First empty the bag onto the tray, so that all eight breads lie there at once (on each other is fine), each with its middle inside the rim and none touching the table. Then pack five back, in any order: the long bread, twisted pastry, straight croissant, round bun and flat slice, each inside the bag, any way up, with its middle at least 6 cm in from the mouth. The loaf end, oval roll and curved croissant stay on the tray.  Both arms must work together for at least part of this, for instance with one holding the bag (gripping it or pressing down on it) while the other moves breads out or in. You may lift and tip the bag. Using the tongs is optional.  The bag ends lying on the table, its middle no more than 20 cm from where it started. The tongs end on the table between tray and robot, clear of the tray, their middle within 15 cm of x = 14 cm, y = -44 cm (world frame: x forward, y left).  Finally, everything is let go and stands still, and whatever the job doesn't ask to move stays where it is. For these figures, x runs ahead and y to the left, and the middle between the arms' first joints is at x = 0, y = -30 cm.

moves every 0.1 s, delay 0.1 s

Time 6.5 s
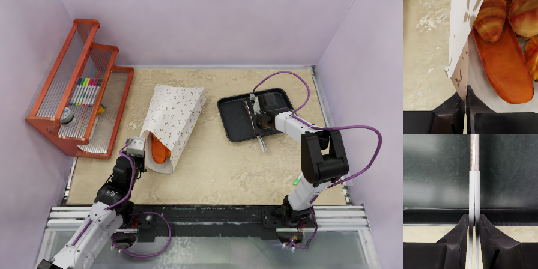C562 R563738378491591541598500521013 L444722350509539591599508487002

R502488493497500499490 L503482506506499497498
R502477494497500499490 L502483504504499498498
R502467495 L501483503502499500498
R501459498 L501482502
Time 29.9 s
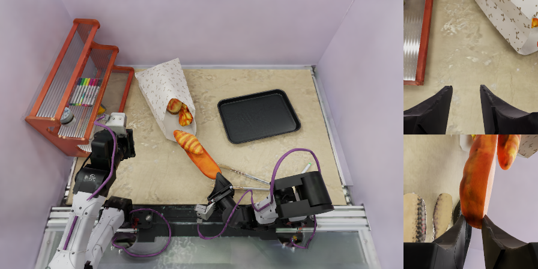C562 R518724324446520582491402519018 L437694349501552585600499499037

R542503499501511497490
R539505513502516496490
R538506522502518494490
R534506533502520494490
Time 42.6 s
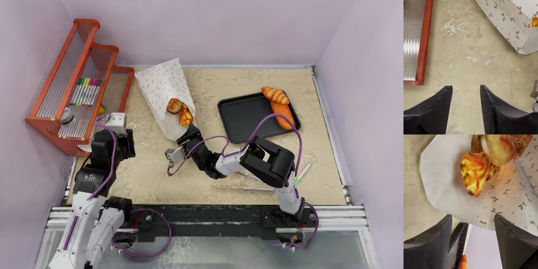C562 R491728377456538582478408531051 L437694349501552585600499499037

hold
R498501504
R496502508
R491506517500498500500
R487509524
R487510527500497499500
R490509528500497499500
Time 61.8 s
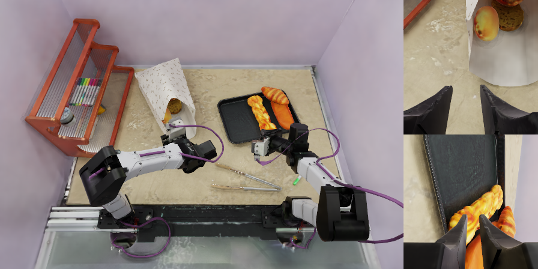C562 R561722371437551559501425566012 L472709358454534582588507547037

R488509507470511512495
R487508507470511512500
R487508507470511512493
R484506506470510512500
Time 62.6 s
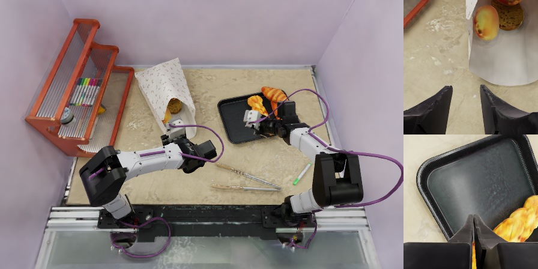C562 R551723379432560541527468591000 L472709358454535582588507547037

R478502505471508515500
R477501506471507515500
R476502506470507515500
R476501506470507515500
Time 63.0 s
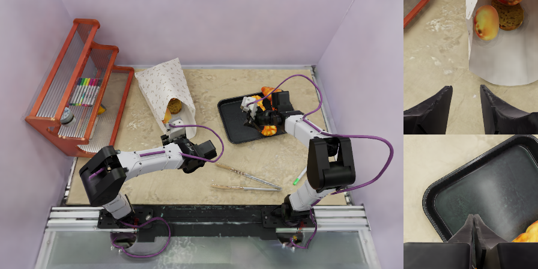C562 R545723383426559532536494593000 L472709358454535582588507547037

R475500505471507515500
R476499504471507515500
R475498505471507515500
R475498507471507515500
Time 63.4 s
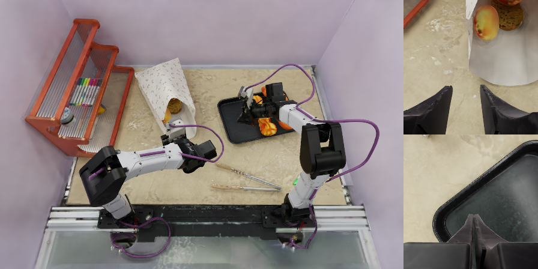C562 R538724387420555524541521589000 L472709358454535582588507547037

R474498508471507515500
R474498507471506515500
R473497508471506515500
R473495509471506516500
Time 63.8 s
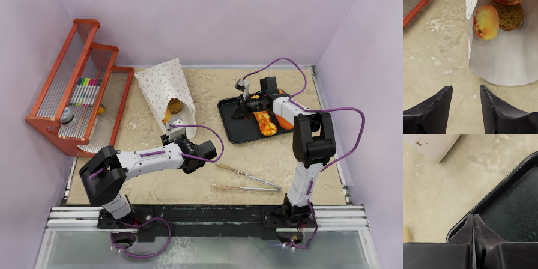C562 R531724392414549517542547578000 L472709358454535582588507547037

R472494510471506516500
R471494512472506516500
R470493515473506515500
R470492517474506515500
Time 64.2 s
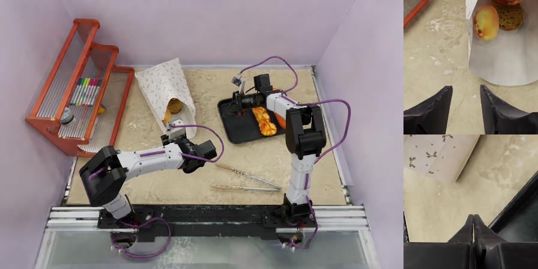C562 R523724395409540511539571559000 L472709358454535582588507547037

R470491518474506515500
R470490519475506515500
R470490520475506515500
R469490521475506515500
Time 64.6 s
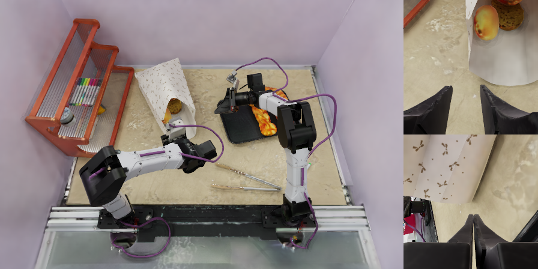C562 R514724400405531509532588536000 L472709358454535582588507547037

R478490516482505511500
R480490515484505511500
R482489515486504510500
R482490517487504510500
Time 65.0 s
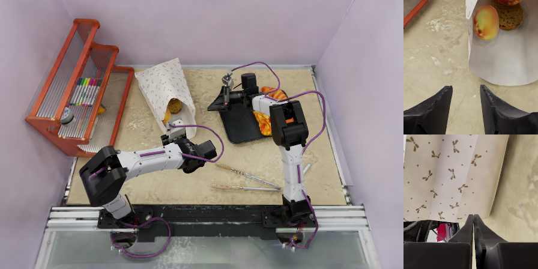C562 R508722404403522509523596517000 L472709358454535582588507547037

R486494513491503507500
R488495511492503506500
R490493510493503505500
R490494511494503505500
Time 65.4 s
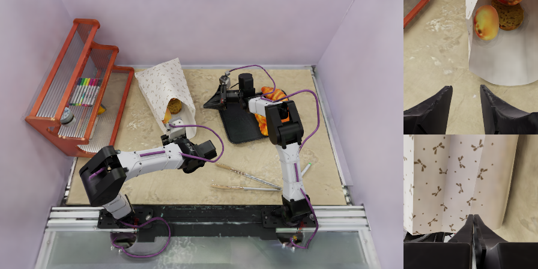C562 R504722406402517509518598506000 L472709358454535582588507547037

R489497511494502505500
R489498511494502504500
R490498511494503504500
R492498509496503504500
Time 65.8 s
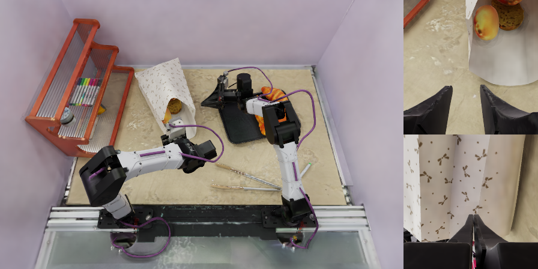C562 R502721408401514509514599498000 L472709358454535582588507547037

R495498508498502503500
R496499508
R497499507
R498499506
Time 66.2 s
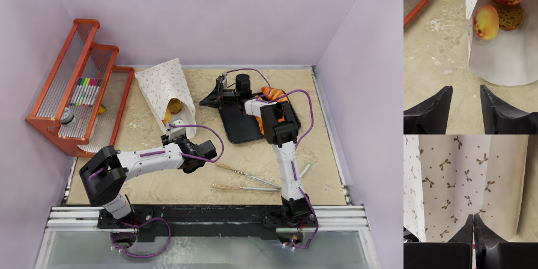C562 R501721408401512509512599495000 L472709358454535582588507547037

R498500506
R498500506
R498500505
R499501504
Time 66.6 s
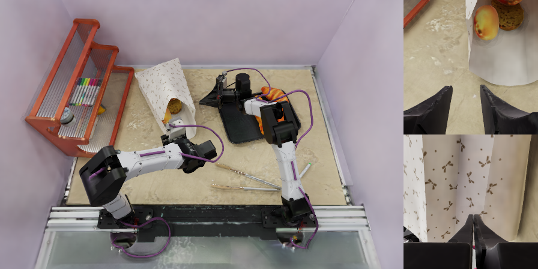C562 R500720409401511510511599496000 L472709358454535582588507547037

R499502502
R500502502
R500501502
hold
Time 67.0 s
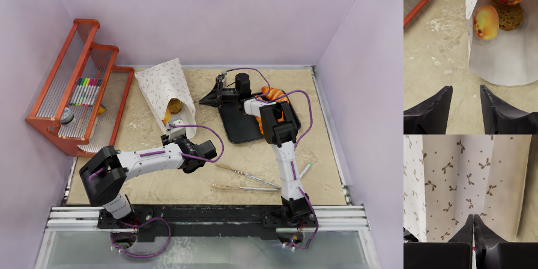C562 R500721410401511510511599496000 L472709358454535582588507547037

hold
hold
hold
hold
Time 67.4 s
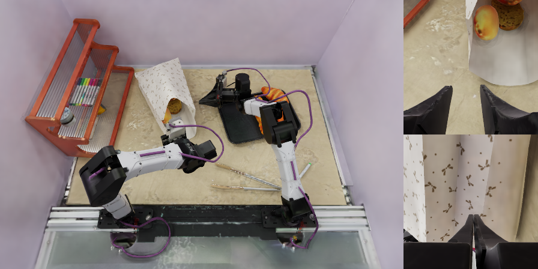C562 R500721410401511511511599496000 L472709358454535582588507547037

L499502504
L497504508
L494509517
L488514525
L483517529
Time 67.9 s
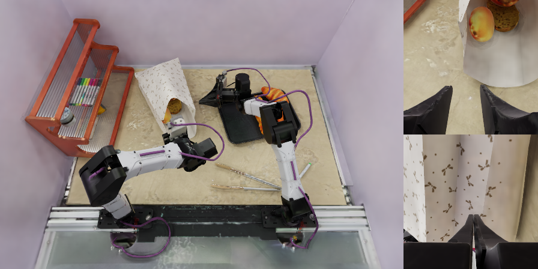C562 R500721410401511511511599496000 L472711362454534582588507546037

L484515530
L488512530
L489511529501502498500
L489510528501502498494
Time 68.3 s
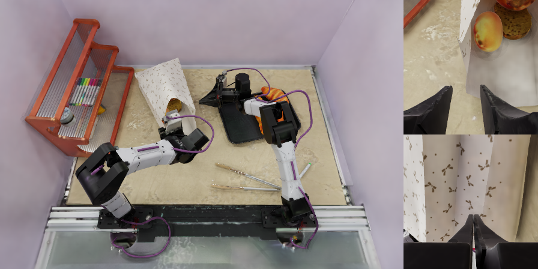C562 R500721410401511511511599496000 L466716371452535581587509548037

L489510528501502498494
L492509519501503498463
L496508511500503499467
L499507503500503499480
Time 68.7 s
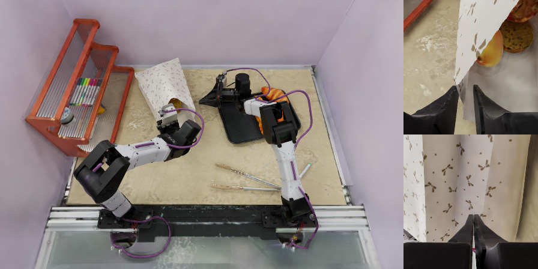C562 R500721410401511511511599496000 L464717378454534582588506547004

L498506501
L497507500
L497507499
L496502500498500499497
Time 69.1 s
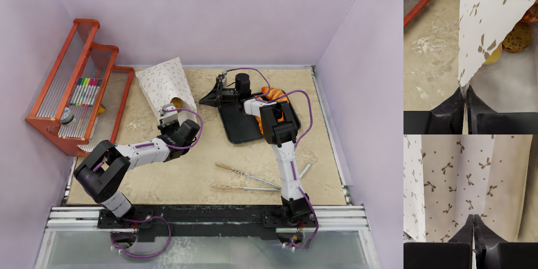C562 R500721410401511511511599496000 L464718378455534583589506546004

L496498500496500500497
L496487502493500498497
L496478504490500497497
L495465507486501495497
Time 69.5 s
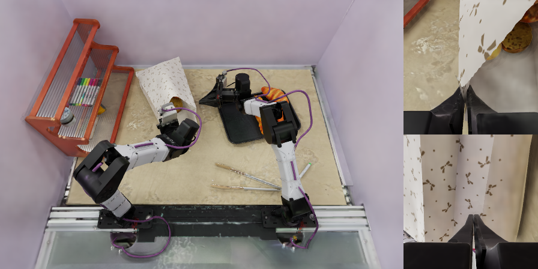C562 R500721410401511511511599496000 L464716379456536582589506546004

L495458507484501495497
L496468502487501496497
L496467500486501495497
L496465501486501495497
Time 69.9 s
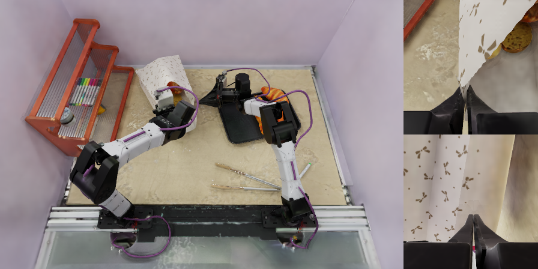C562 R500721410401511511511599496000 L463706383458548577589507545004

L494458505483501494497
L494457508482501494497
R498501500 L493460511483500494497
R496502500 L492462511483500494497
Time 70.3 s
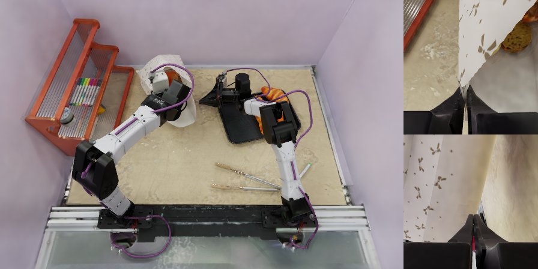C562 R500721410401511511511599496000 L462693388462562569590508543004

R496502500 L493474504487500495497
R491505501 L494477502488501496497
R487507502 L494479500488501496497
R485508502 L495478503488501496497
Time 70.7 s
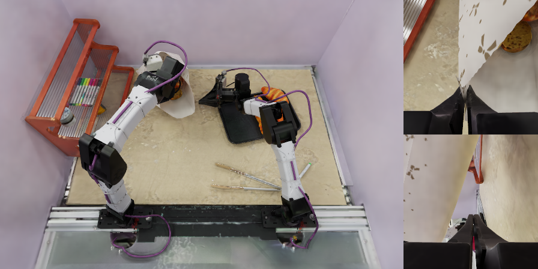C562 R499721410401511510511599497000 L460686393465571562591508542004

R488507502 L495484500490501497497
R490505502 L496487497493501498497
R492503504 L497488496496501500497
R492503504 L497488497497500500497
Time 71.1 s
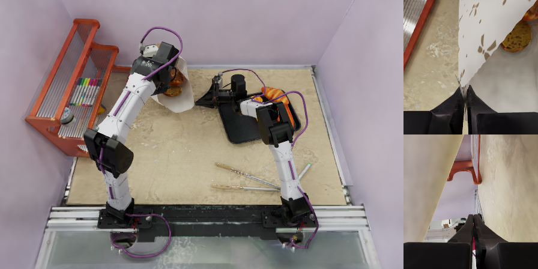C562 R496723410401512509511599497000 L459682396467575557591509541004

R492503503 L497488498
R491504502 L496487499
R492503503 L495486500499500501497
R492503503 L495485500
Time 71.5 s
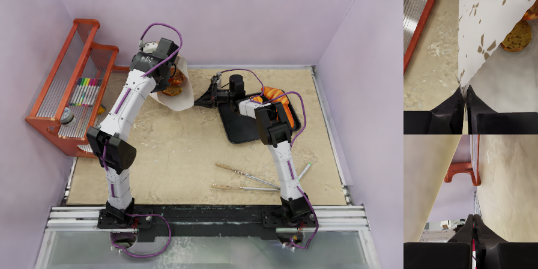C562 R494724410401512510512599498000 L459680396467576556591510540004

R493502503 L495486500
R495502502 L495487499
R497502502 L496489498
R497501502 L496489498
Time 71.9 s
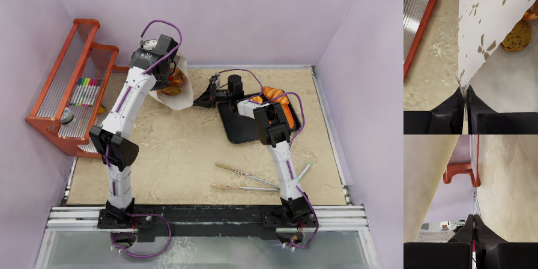C562 R493724410401512510512599498000 L458679397467577555592511539004

R498501502 L496490498
R498501502 L496490498502498500497
R498501502 L497491499503498500497
R498500501 L497492501503498500497
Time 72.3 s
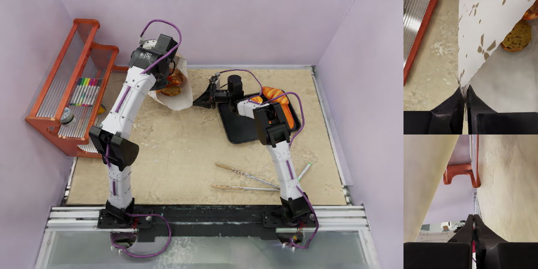C562 R493725411401512510512599496000 L458678396467577554592512538004

R499499501 L498494503503498500497
R499498500 L499494503503498500497
L499495504504498500497
L500498504503498500497
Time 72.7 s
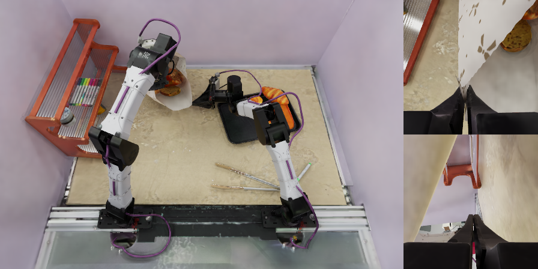C562 R492725411401512511511599496000 L458677395467577555591512539004

L500499504503498500497
L500499504503499500497
L500499504
L500500503
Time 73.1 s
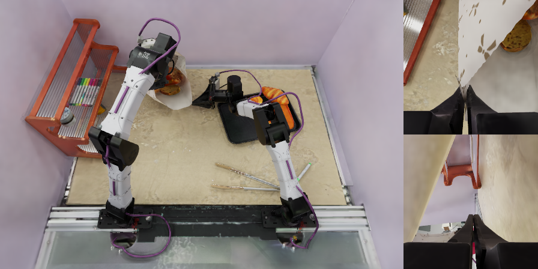C562 R492725411401512511511599496000 L458677396467576556591511540004

hold
hold
L500497498
L500495498
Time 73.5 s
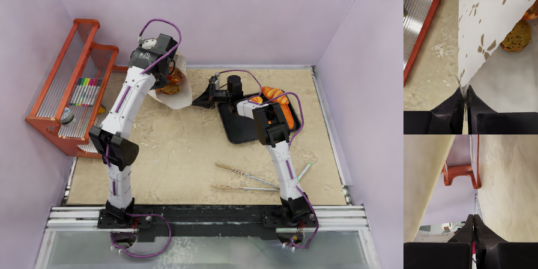C562 R492725411401512511511599496000 L458678397466576555591511540004

L500495498
L499495498
R495500501 L500495498
R489501502 L500496498
R477502505 L500497498
R467507507
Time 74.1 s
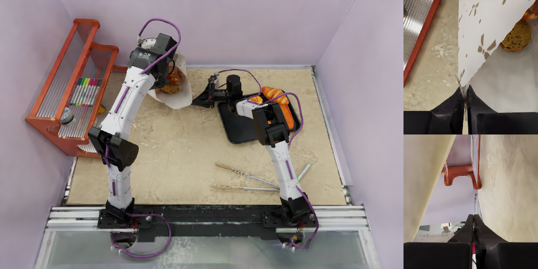C562 R490723412401510511510599499000 L457677397466576556591511540004

R461512508497501499500
R459515508495502498500
R464514508494502497500
R468510509494503497500
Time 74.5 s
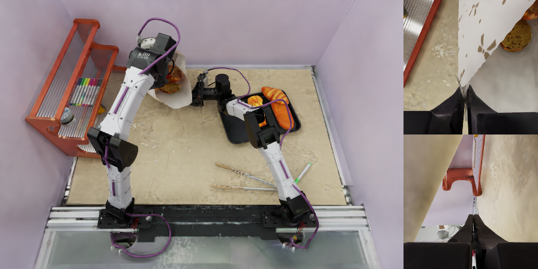C562 R476725413401509509509600502000 L457676396467575557591510540004

R481502508494503497500
R491496507494503497500
R505497505493503498500 L506503500500501501497
R513498505494504499500 L511504499501502501497
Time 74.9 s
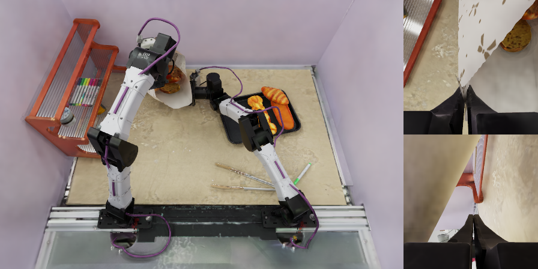C562 R470724414401510509510599501000 L457676396467575557591510540004

R527495503496505500500 L524501494503506502497
R537490502497506501500 L533498491506508502497
R537475506501506503500 L533493492507508501497
R537457512507507506500 L530489494509507499497
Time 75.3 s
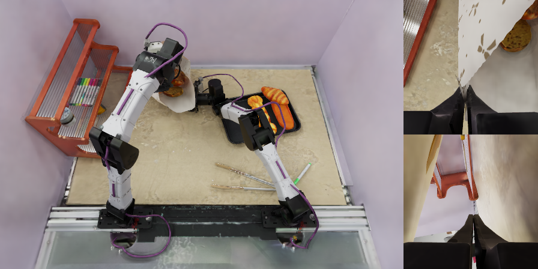C562 R476733411402516511515598489000 L465678393468574559593513533004

R532452511509505507500 L522488498509504499497
R528458505507504506500 L517492499508503500497
R524466503506503505500 L515494499506502501497
R522472501504502504500 L515495499505502501497
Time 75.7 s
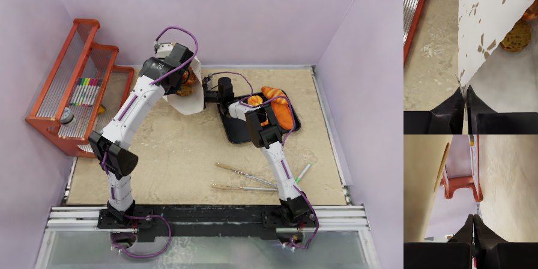C562 R483726414402511517510599493000 L470676391472570565595511530004

R520474501503501503500 L514496499504502500497
R519474502503501503500 L512496499504502500497
R518472502504501503500 L510496500504501500497
R518472501504501503500 L510496499505501500497
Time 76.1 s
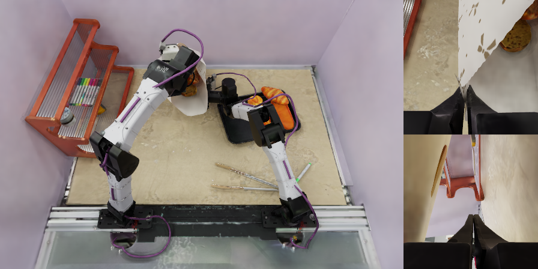C562 R486726414402510519509599493000 L474675390473569567596511527004

R518473501504501503500 L510495499505501500497
R515474501503501503500 L508496500504501500497
R513475501503501502500 L505495501503500499497
R511476501503500502500 L503496502503500499497
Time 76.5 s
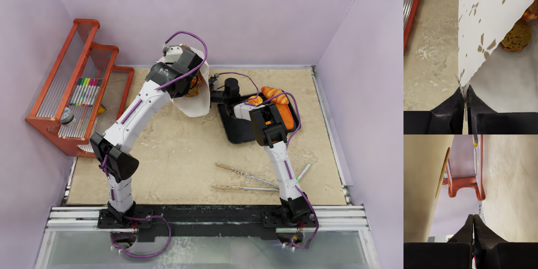C562 R489725414402509520508599494000 L476675389474568569596511525004

R510477501503500502500 L502496502
R509477502503500502500 L502496502
R509477502503500502500 L502497502
R508479502503501502500 L502498502
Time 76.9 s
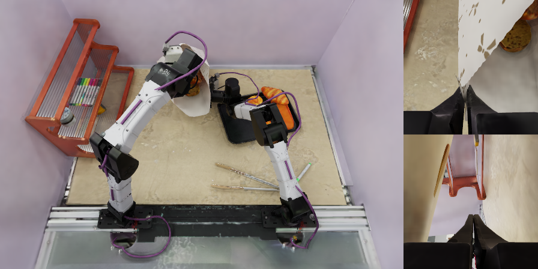C562 R489723413402508519507600494000 L476674390474567569596510526004

R506485501 L502499501
R503494500
R500504499
R499508499
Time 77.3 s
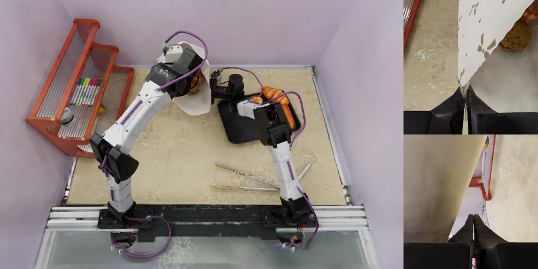C562 R491717414402506520505600498000 L476674390475566571596509526004

R498508499
R498508499
R499508499
R499508499
R499507499
R499506500
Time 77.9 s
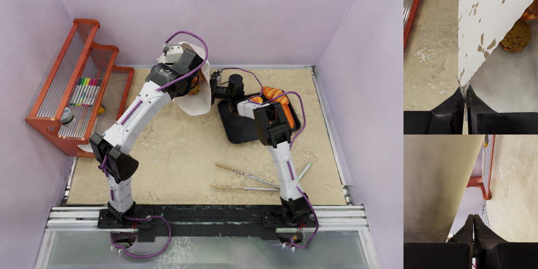C562 R491717414402506520505600497000 L477674390474566570596509526004

R499506500
R500506500
R514501500499501500500 L512498495502503501497
R529498500499503501500 L525495490505506501497
R541492499500505502500 L536493487507509501497
R536481502503504503500 L529493491507507500497
R537463505508504505500 L526491496508506499497
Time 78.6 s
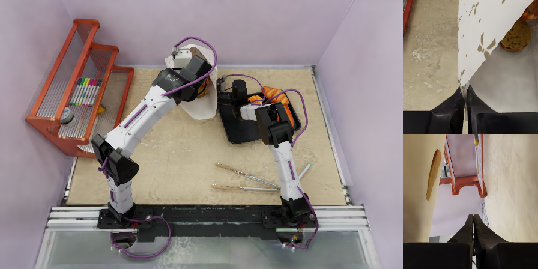C562 R500726412403510524507599487000 L486674385480564574598510517004

R536452505511504506500 L524492499508506500497
R541453502510504506500 L527492500509507501497
R531461501509503505500 L521493500507506501497
R535465504508504504500 L526493501507508501497
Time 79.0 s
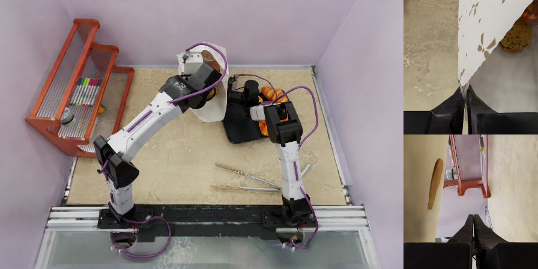C562 R511719414405505529503600491000 L494673383486559579599508512004

R536469503507504503500 L525493503508509501497
R542469502506505503500 L529493505509510501497
R548468505506508502500 L533495507509512500497
R551467506507510501500 L536494509509513499497
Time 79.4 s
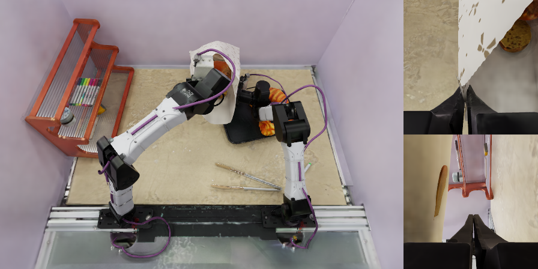C562 R523717415407503535500600491000 L501673383493555583600509503004

R547469505506510500500 L535494512509513499497
R545471506506510499500 L535496515508514498497
R544475508506510498500 L537498518508515498497
R543479508506510498500 L538501518506516497497
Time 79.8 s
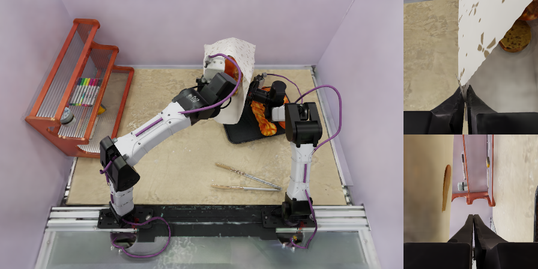C562 R537713417411503546500600492000 L509672385501548588599509494004

R545482509505511497500 L542504520506518497497
R546485509504512497500 L545507522505519497497
R542485509504511497500 L545511522505519498497
R543484509503512497500 L546515523504520498497
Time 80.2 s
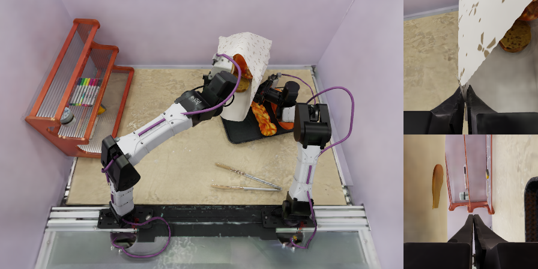C562 R551712419416504555500600492000 L517671389513543589598507482004

R545485509503513497500 L547516523504521498497
R542486507503513497500 L544513523504520497497
R545486507503514496500 L544511525505520496497
R546487507503514496500 L543509526506520495497
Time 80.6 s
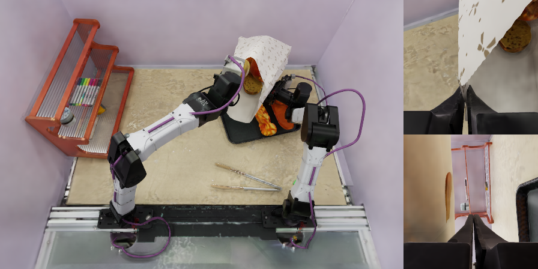C562 R564712421424506564500600492000 L527675392526541587594508468004

R541486506503513496500 L539505525506519494497
R544487506502513496500 L541504526506520493497
R545489505502514496500 L543503526507521493497
R539488504502512496500 L540502524507520493497
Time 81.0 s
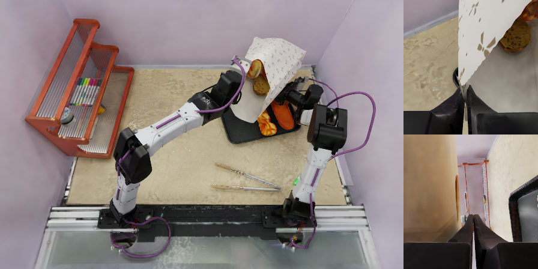C562 R576713422432508573501599490000 L534679397537538585590507457004

R541490504502513496500 L541504524508521493497
R541491506503513496500 L541506525509522492497
R541490507508512497500 L539511527510523491497
R540490508512511499500 L538517528511523489497
